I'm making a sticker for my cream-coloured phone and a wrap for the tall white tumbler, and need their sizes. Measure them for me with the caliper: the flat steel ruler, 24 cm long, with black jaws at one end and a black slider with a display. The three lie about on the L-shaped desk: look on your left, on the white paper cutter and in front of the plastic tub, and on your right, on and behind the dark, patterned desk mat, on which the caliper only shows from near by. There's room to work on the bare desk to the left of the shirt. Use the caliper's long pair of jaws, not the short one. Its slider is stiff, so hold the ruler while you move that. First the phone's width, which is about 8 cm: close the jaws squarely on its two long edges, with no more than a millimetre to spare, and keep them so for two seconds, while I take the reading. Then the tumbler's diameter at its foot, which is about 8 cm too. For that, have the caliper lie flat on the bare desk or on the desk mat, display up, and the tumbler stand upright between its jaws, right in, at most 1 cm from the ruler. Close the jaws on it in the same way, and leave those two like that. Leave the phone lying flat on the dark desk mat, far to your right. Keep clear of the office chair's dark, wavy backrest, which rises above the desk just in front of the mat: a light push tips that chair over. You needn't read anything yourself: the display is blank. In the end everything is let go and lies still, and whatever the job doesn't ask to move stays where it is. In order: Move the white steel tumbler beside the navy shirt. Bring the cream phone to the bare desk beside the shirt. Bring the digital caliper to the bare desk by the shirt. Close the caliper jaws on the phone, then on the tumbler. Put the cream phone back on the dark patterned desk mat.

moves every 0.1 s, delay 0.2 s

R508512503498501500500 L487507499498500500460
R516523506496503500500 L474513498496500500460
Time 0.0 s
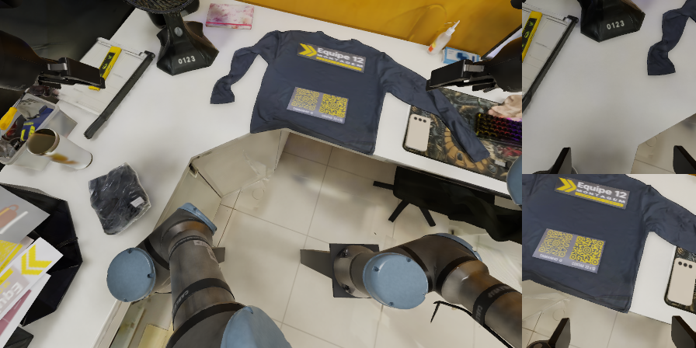C572 R595590324502589546600499497088 L411589326501588547600499498087

R529543511493505500500 L452524496493500500460
R540559515491506501500 L435534495490500499490
R549572518489508501500 L421541493488500499468
R555581520487508502500 L411546492487501499484
R559586520486509502500 L406548491486501499493
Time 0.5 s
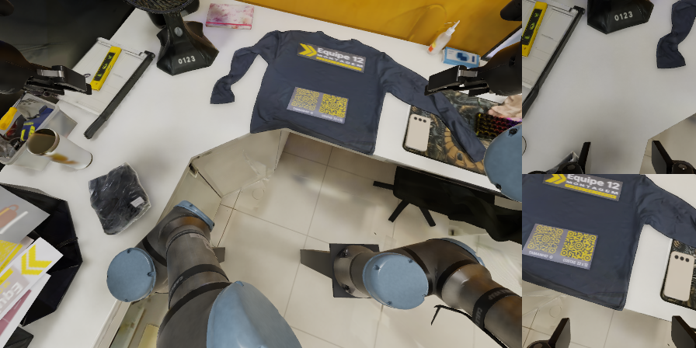C572 R601598327503591542600499494088 L401594325501591542600499498051

R561588520486509502500 L403549491486501499493
R561590520486510502500 L401549491486501499500
R561590520486510503500 L401549491486500499500
R561590521486510503500 L400550491486500499500
R561591521486510503500 L400550491486500499500
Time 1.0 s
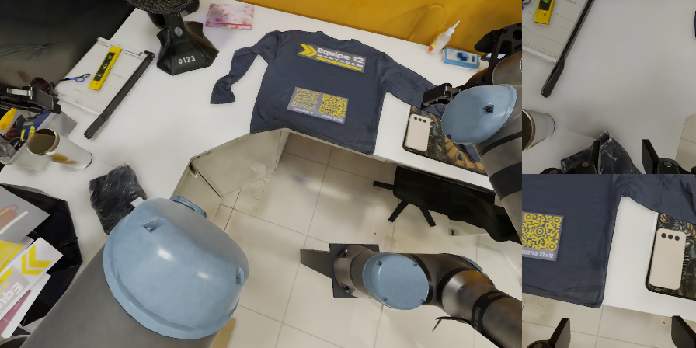C572 R620626334505596527599499484088 L371610323503596527600498498039

R562591521486510504500 L400550491485500499500
R562589522486510504500 L400550491485500499500
R561588521486509504500 L402549491485500499500
R559587521487509504500 L403549491486501499500
R553577518488508504500 L414543492488501499500
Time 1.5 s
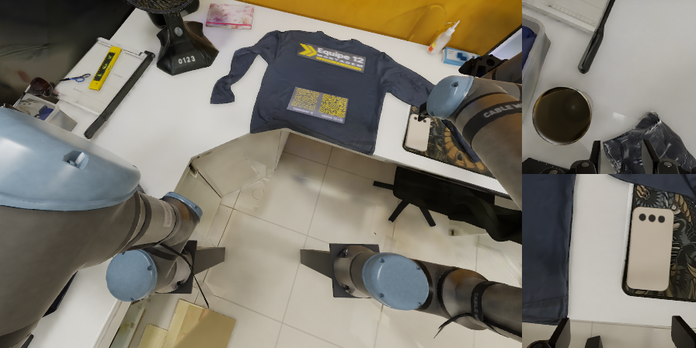C572 R636650340504599513597500474088 L344623321504599514600497498039

R546568516490507503500 L424538493489501499500
R533548511493505503500 L446527495492500500500
R521531507496503502500 L465518497495500500500
R512517504498502501500 L480510498
R506508503 L490505499
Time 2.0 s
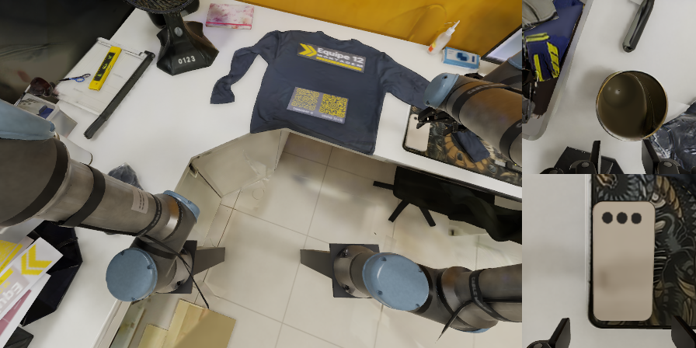C572 R651671345501600501594500467088 L320635319505600501600495498039

R503504502 L494502500
R502502501 L497500500
L498500500
hold
hold
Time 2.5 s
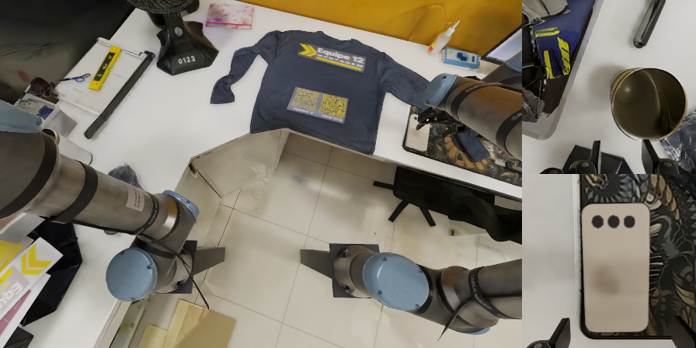C572 R653675345500600500594500466088 L316637319505600500600495498039

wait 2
R502508509 L500509508
R504517518 L500518516
R507531525 L500530521
R508541530 L501540524
R506542524 L501541519
R504540517 L501539513
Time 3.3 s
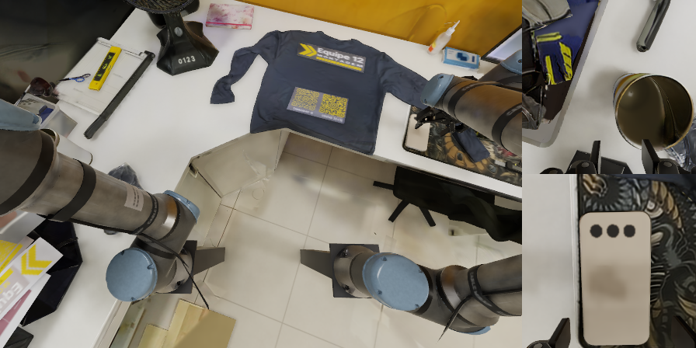C572 R654678349500600500594500465088 L316640321504600500600496498039

R502533510 L502535508
R501526505 L502532504
R500518503 L502530502
R499511501 L502528501
R499507500 L502522501
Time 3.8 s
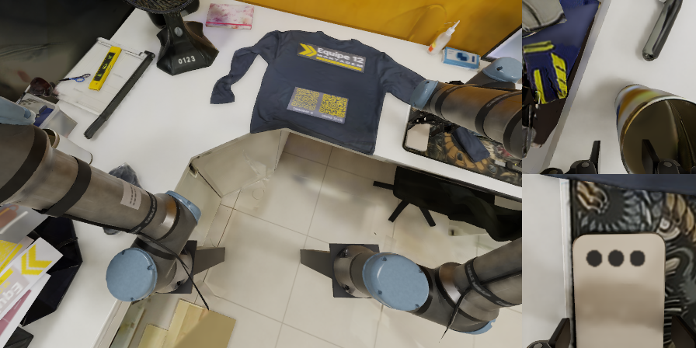C572 R656689354500600500594500465088 L316651325504600500600496498039

R499504499 L502515501
R499503499 L502509501
R499502499 L502505501
R499501499 L502503501
L502502500
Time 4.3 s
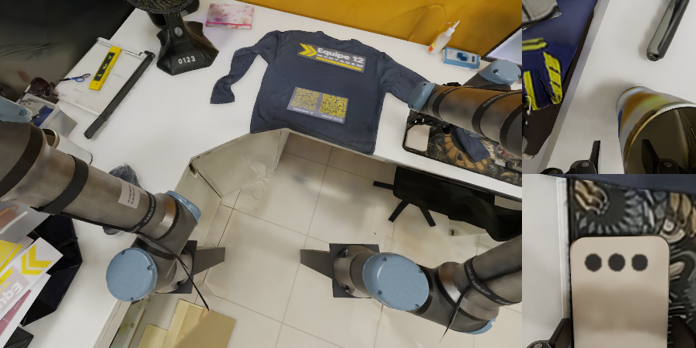C572 R656691354500600500594500465088 L316657325504600500600496498039

hold
hold
hold
R500500500500500500460 L500499500500500500460
R500500500500500500460 L500499500500500500460
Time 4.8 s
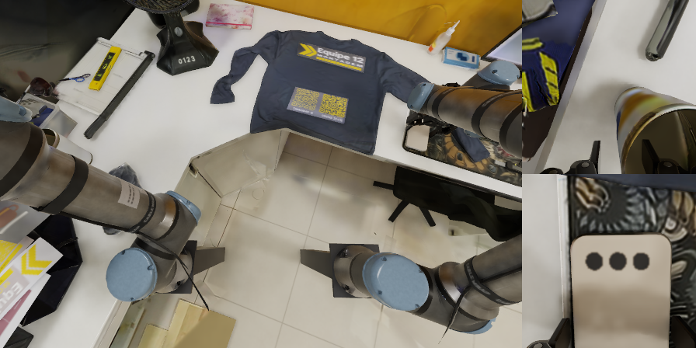C572 R656691354500600500594500466088 L316658325505600500600495498039

R500500500500500500460 L500499500500500500460
hold
R500500500500500500460 L499499500500500500476
R500500500500500500460 L499499500500500500491
R500500500500500500460 L499499500500500500493
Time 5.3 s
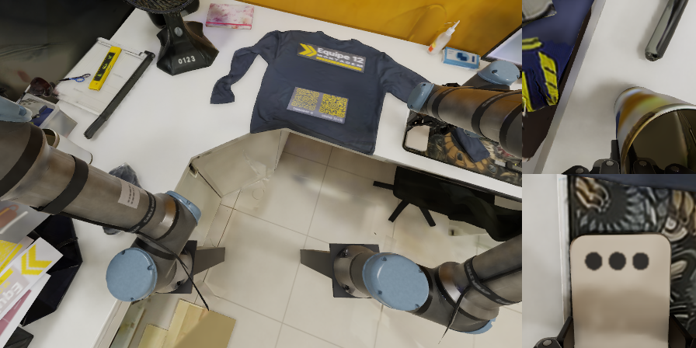C572 R656691354500600500594500466079 L316658325505600500600495498008

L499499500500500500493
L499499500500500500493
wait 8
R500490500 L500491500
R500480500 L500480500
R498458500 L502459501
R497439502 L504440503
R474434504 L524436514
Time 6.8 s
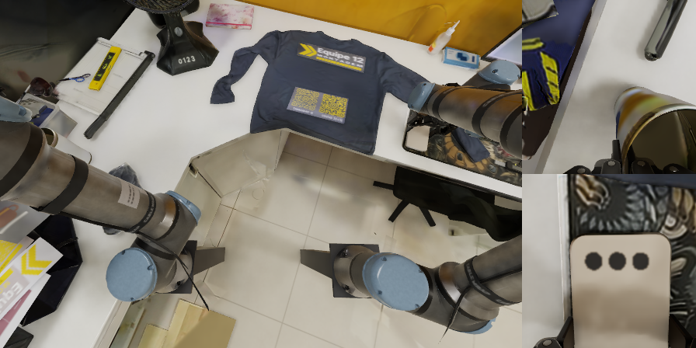C572 R655690353500600499594500466079 L316656325505600499600495498007

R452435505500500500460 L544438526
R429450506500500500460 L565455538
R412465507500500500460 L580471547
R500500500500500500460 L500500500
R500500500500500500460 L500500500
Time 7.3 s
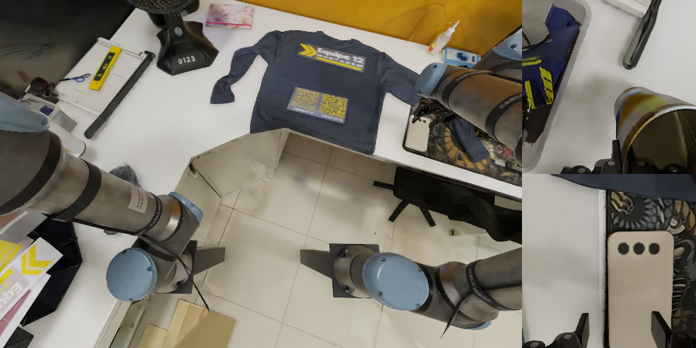C572 R646673355500600499594500466056 L324640330505600499600495498007

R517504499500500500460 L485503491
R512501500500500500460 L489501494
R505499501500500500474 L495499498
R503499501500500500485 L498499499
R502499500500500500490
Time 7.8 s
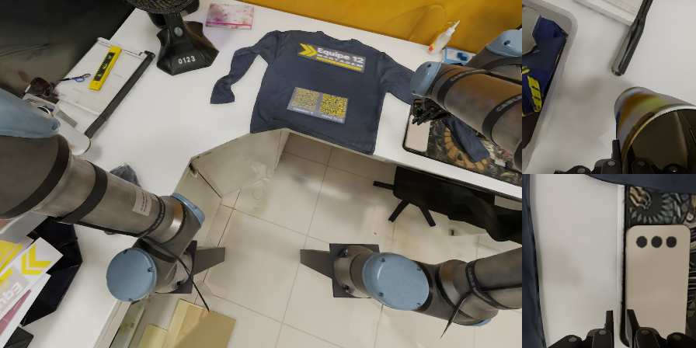C572 R643672355500600499594500466010 L327639332505600500600495498007

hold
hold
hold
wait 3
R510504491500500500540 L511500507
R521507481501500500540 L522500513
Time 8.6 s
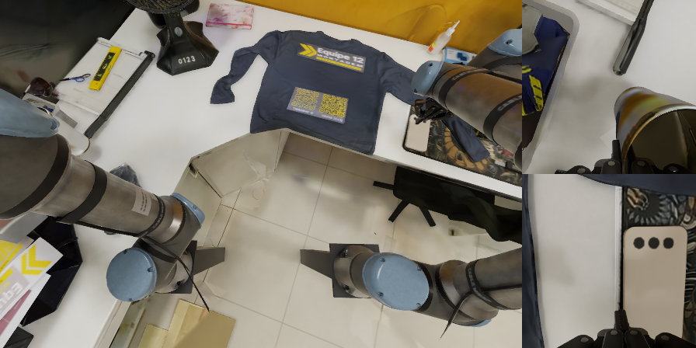C572 R643672355500600499594500466000 L327639332505600499600495498007

R531510472501500500540 L541501525
R538513465501500500540 L558502534
R530509472501500500540 L571503541
R521506480501500500540 L580503546
R512503488500500500540 L586503549
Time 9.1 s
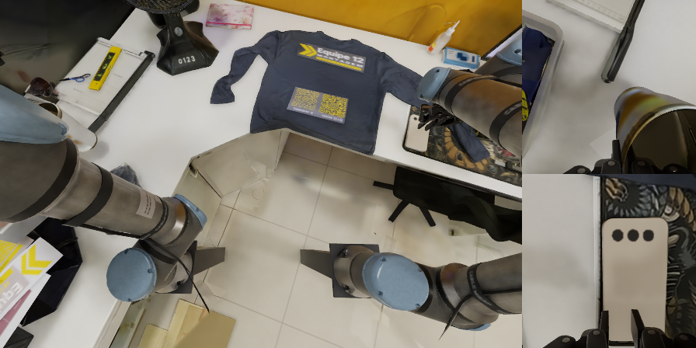C572 R650674349500600500594500466030 L335639337505600500600495498007

R505501494500500500540 L588503551
R502500497500500500540 L590504551
R501500498500500500531 L590504552
R500500499500500500517 L591505551
R500500500500500500509 L591507551
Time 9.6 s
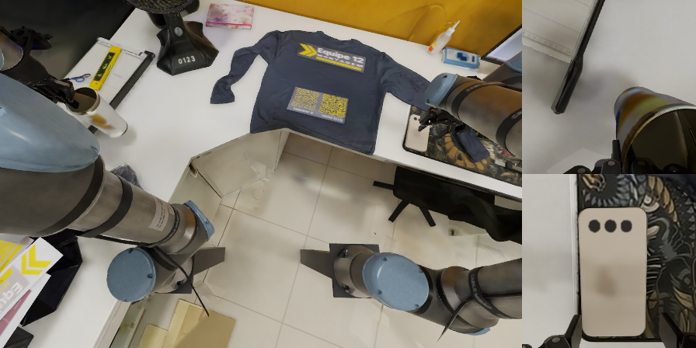C572 R654675346500600500594500466075 L359639351505600500600495498007

R499500500500500500505 L585517548
L579527546
L558538533
L539546522
L523539512
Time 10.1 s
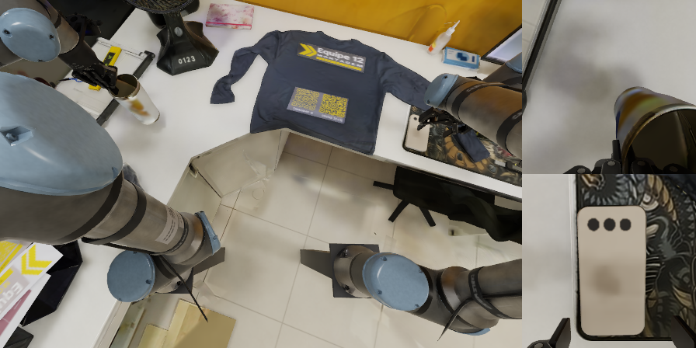C572 R654675345500600500594500466087 L385643366504600500600496498006

L512528505
L506517502
L504510501
L502506500
L502504500
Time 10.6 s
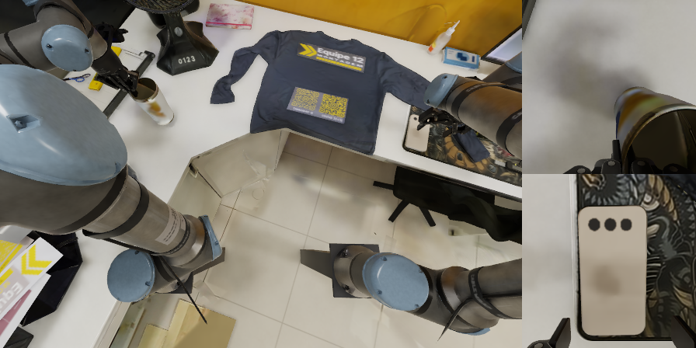C572 R654675345500600500594500466087 L392652370504600500600496498006

L502503500
hold
hold
hold
hold
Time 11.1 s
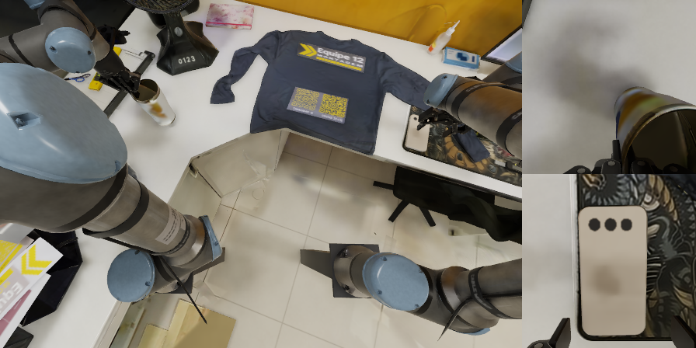C572 R654675345500600500594500466087 L393653370505600500600495498006

hold
R503509509 L500504500
R506517517 L501510501
R509531525 L502512501
R510541529 L502512501
R508542524 L501509501
R506540517 L501505501
R503532510 L500503500
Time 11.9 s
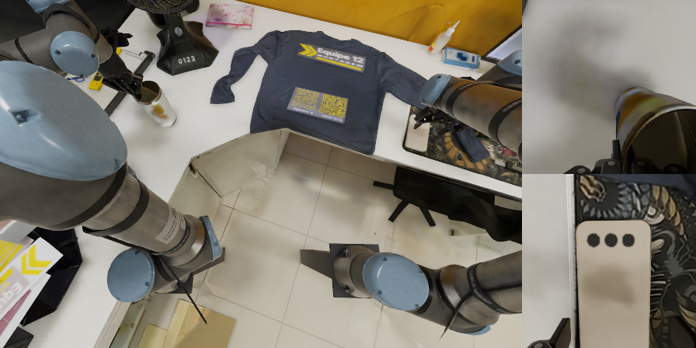C572 R656682351500600500594500466087 L393656370505600500600495498006

R502526505
R501517503
R500511501
R500507500
R500504499
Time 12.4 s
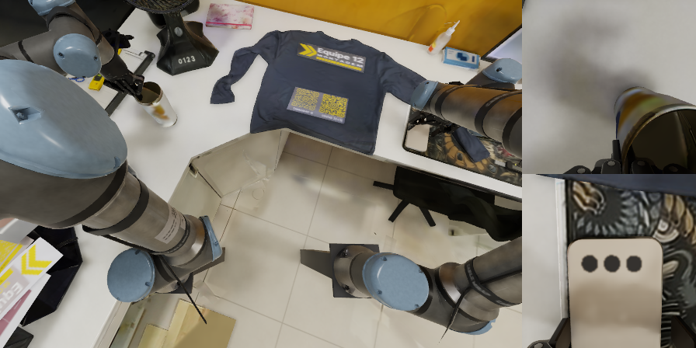C572 R657690354500600500594500466087 L394657370505600500600495498006

R500503499
R500502499
R500502499
hold
R500502499
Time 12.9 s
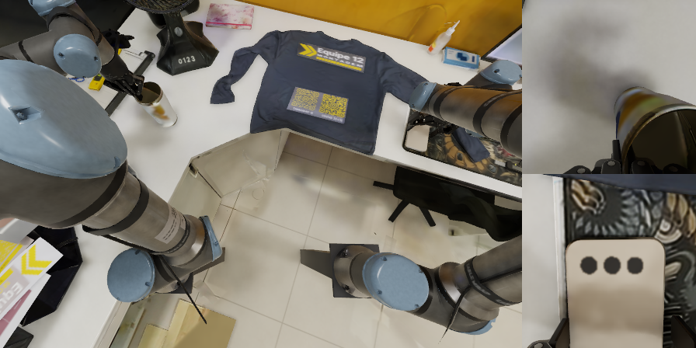C572 R657691354500600500594500466087 L394657370505600500600495498006

R500502500
R500503500
R500503500
R500503500
R500504500
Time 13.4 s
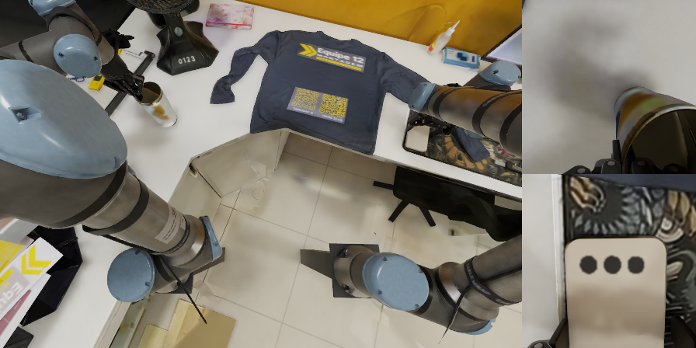C572 R657692354500600500594500466087 L393657370505600500600495498006

R500504500
R500504500
R500500500
hold
R500499499
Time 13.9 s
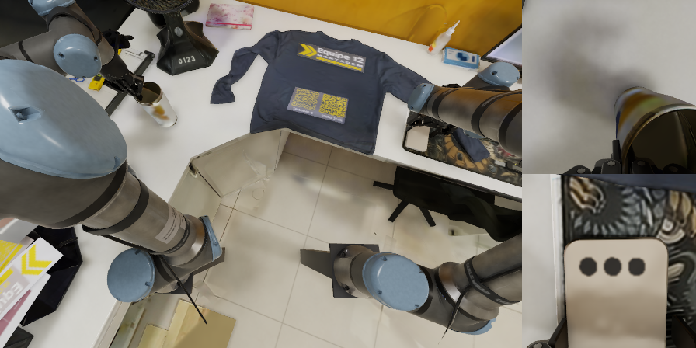C572 R657692354500600500594500466088 L393657370505600500600495498006

R500498499
R499497499
R499496499
R499495500
R500495500
R500496501
R500496502
R500496502
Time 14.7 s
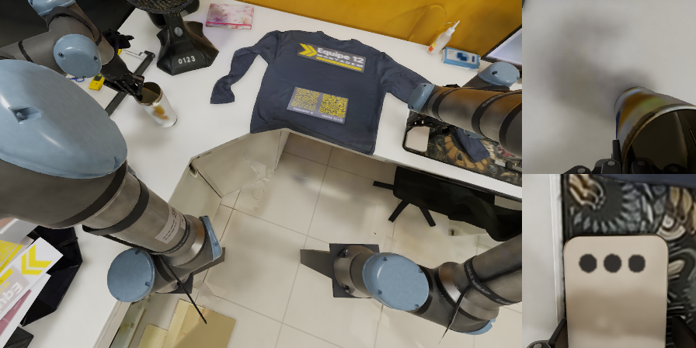C572 R656692353500600499594500466088 L393657370505600499600495498006

R500496502
R498495502 L500501500
R497495502 L500502500
R496496501 L500502500
R497498501
R498499500
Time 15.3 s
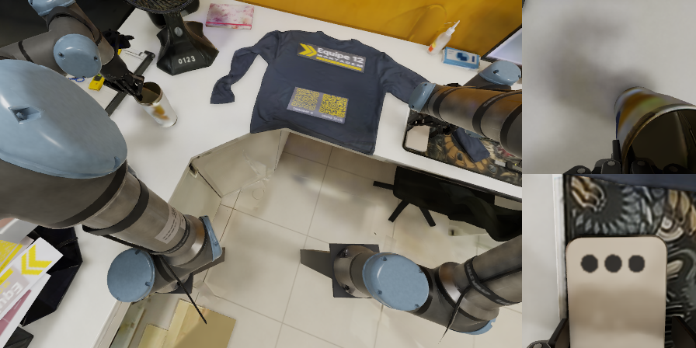C572 R656691353500600500594500466088 L393657370505600500600495498006

hold
hold
R499501499500500500460
R499501499500500500460
R500501500500500500460
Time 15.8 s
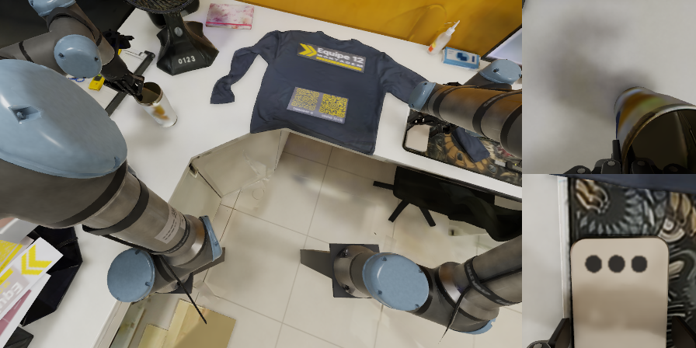C572 R656690354500600500594500466088 L393657370505600500600495498006

hold
R500500501500500500460
R500500501500500500460
R500500500500500500460
hold
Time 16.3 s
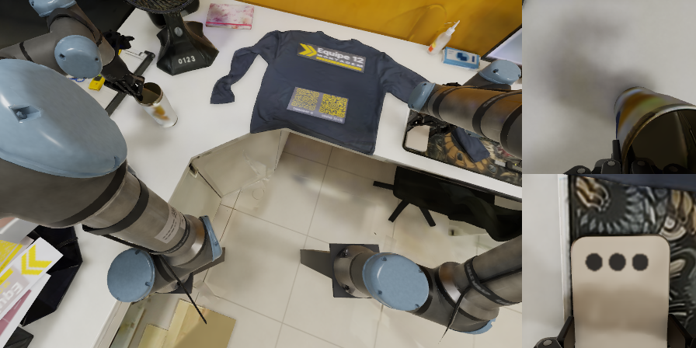C572 R656691354500600500594500466079 L393658370505600500600495498006

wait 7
R500500500500500500514
R500500500500500500509 L500500501
R500502500500500500509
R499505499500500500509
R499505499500500500509
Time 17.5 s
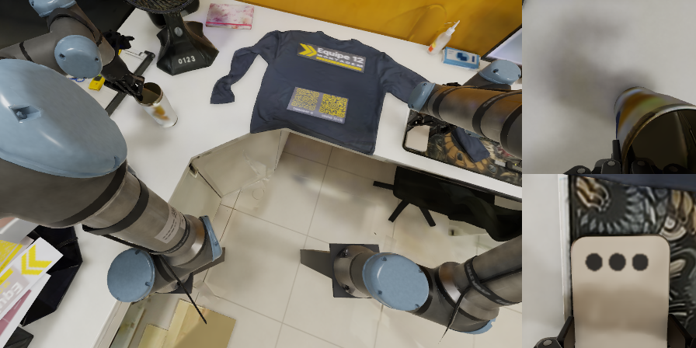C572 R656691354500600500594500466079 L393657370505600500600495498006

R499505499
R499504498
R499503499
R499502499
R499502499
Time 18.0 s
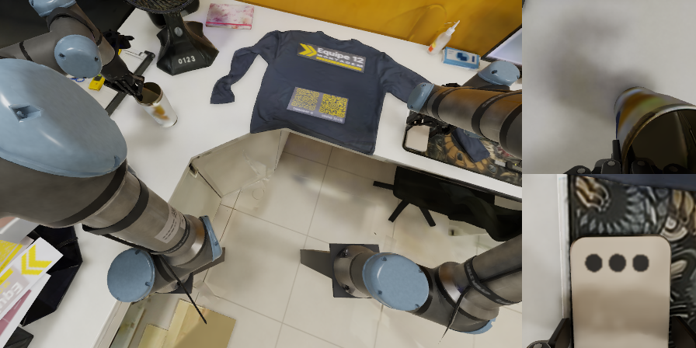C572 R655692354500600500594500466088 L393657370505600500600495498006

hold
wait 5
R501499500500500500460 L500501499
R501500500500500500460
R501500500500500500460
hold
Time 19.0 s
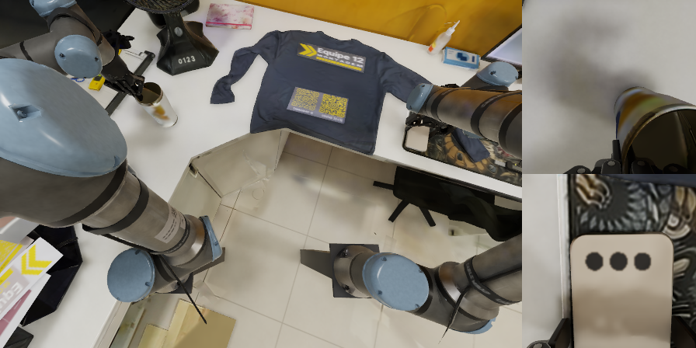C572 R655692353500600500594500466088 L393658370505600500600495498006

R500500499500500500460
R500500500 L500500500
hold
hold
R500500500500500500514
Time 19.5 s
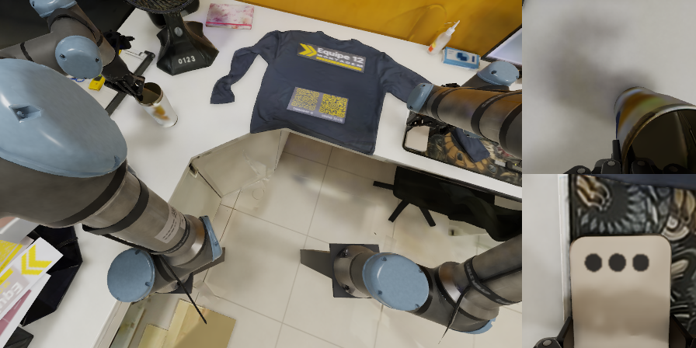C572 R655692354500600500594500466079 L393658370505600500600495498006

R500498500500500500460 L500500500500500500539
R500496500500500500460 L500500500500500500539
R500488500500500500460 L500500500500500500539
R500479500 L500499500500500500539
R498458501 L500499500500500500526
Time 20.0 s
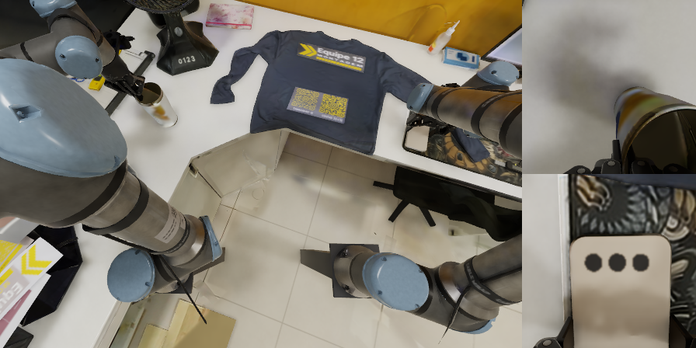C572 R655692354500600500594500466079 L393658370505600500600495498013

R495439501 L500499500500500500510
R472435500 L500490500
R449436499 L500480501
R425453497 L497462498500498500500
R408469495 L494446495500495500500
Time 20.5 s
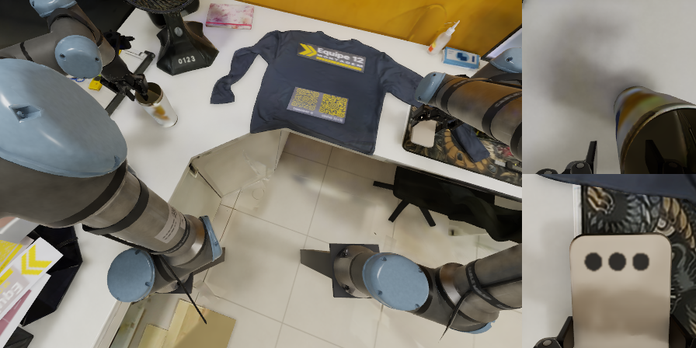C572 R653680353500600500594500466079 L394657370505600499600495498046

R398484494 L483443483500481501500
R393493494 L472445471500467501500
R390498493 L461456459500455502500
R389500494 L453466450500447502500
R389501493 L449475444499443502500
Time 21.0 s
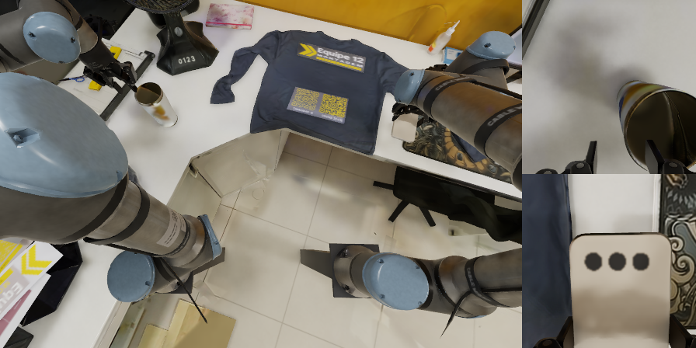C572 R626671353500600500594500466079 L390644367505600500599496511046

R389502493 L446482441499441502500
R389502493 L445486440498441502500
R388502494 L444488439498440502500
R388502494 L448490443498445502500
R388502494501501500490 L453491447498449501500
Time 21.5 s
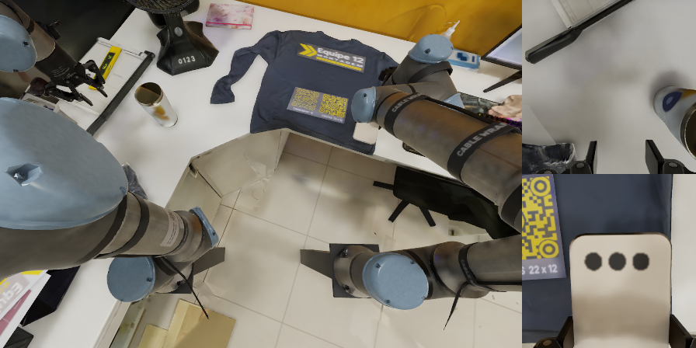C572 R589672351500600500594500466079 L373635349502600501573498569046

R388502494 L466494461499463501500
R388502493 L478496474499476500500
R388502493 L488498485500486500500
R387503494 L494500492500493500500
R387502494 L498500496500497500500
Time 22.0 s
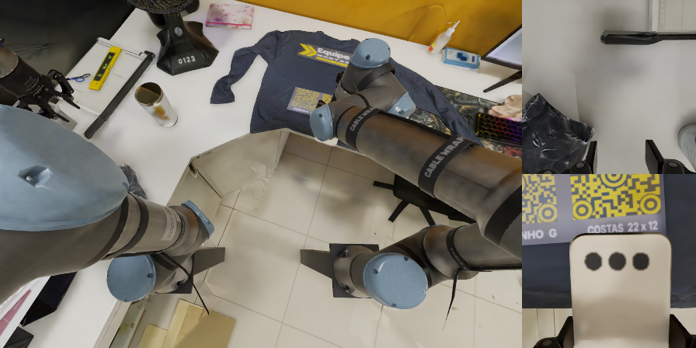C572 R559672350500600500594500465080 L362633338501600500540500592046

R387502494 L499501498
R387502494
R387503494
R387503494
R387503494
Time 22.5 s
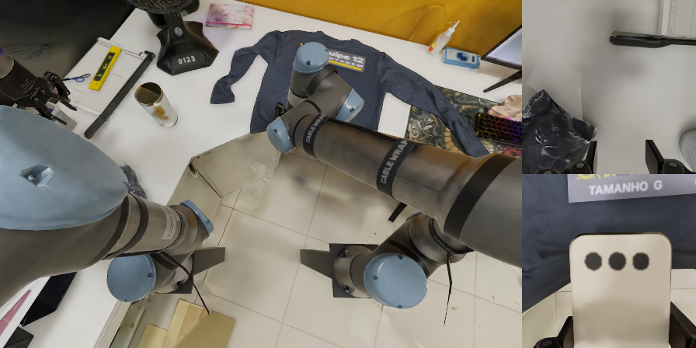C572 R526673348500600500594500465080 L361633336501600500536500593046

R387503494500501500490
R387503494
R387503494
R386503494
R386503494
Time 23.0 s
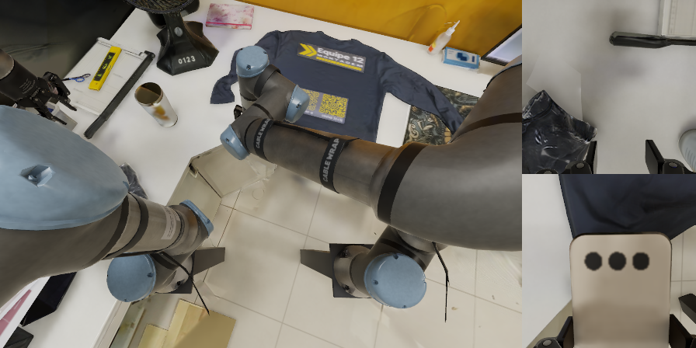C572 R489675347500600500593500464080 L361633336500600500536500593046

R386503493
R387504493
R387505493
R392514494
R397523494
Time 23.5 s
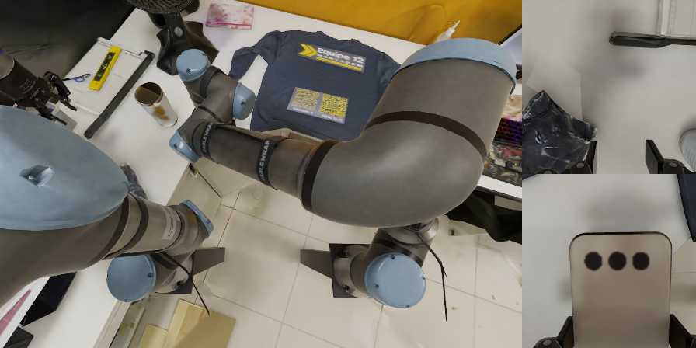C572 R458676346500600500593500464080 L361633336500600500536500593046

R423536495
R448546497
R471538498
R485527499
R492515500
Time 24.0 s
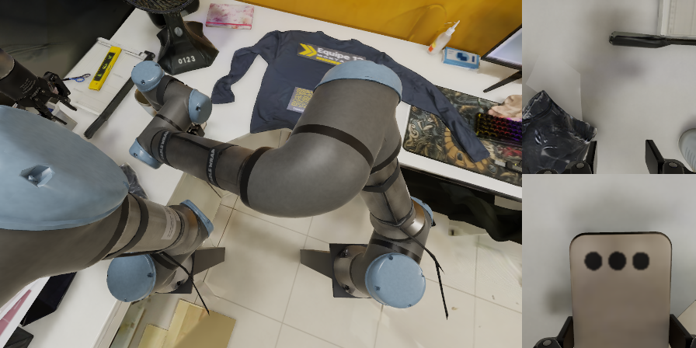C572 R432684344500600500593500464080 L361633336500600500536500593046

R496507500
R497503500
hold
hold
hold
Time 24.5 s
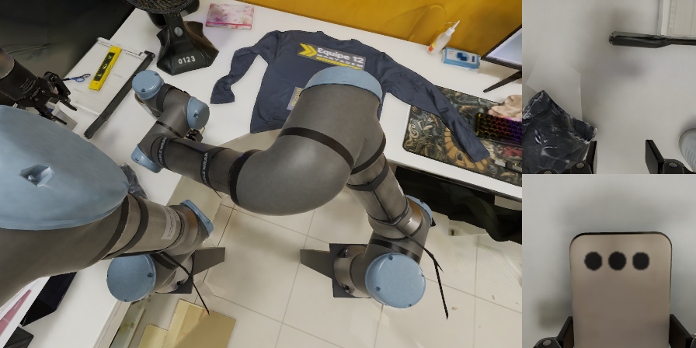C572 R429689344500600500593500464080 L361633336501600500536500593046

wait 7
R501504500
R501509500
R501511500
R501512500
R501511500
R501509500
R501507500
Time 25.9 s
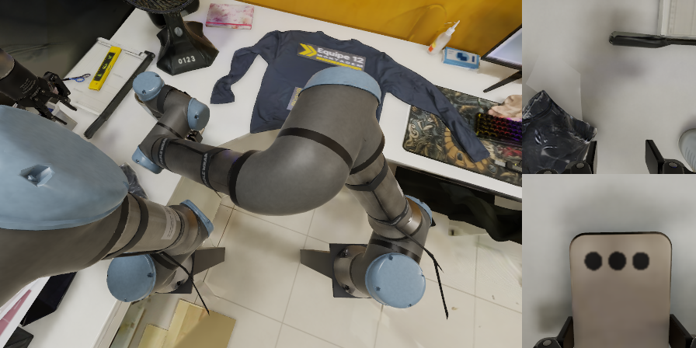C572 R429690344500600501593500464080 L361633336501600500536500593046

R501506500
R501505500
R501503500
R501502500
hold
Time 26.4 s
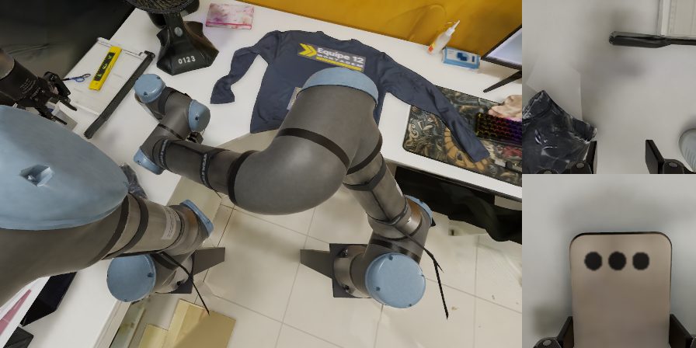C572 R429692344500600500593500464080 L361633336501600500536500593046

hold
hold
hold
R500499500500501500514
R500498500500501500508
R500498500500501500508
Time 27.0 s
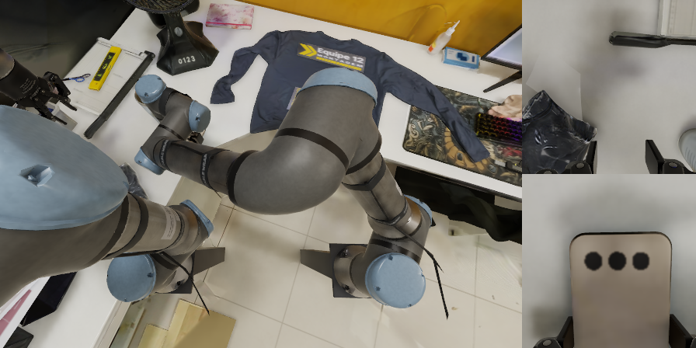C572 R429693344500600500593500464080 L361633336501600500536500593046

R500498500500500500508
R500488500500500500508
R499477500
R512461499500502500500
R524448499501504500500
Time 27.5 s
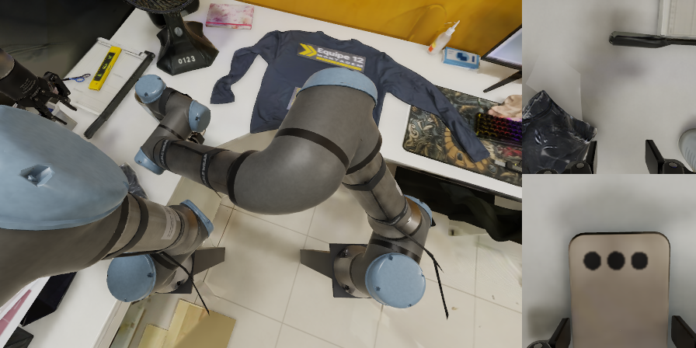C572 R429692344501600500593499464088 L361633336501600500536500593046

R551453497501508500500
R575462495502512499500
R594475494503515499500
R605484493503516499500
R611491492503517499500
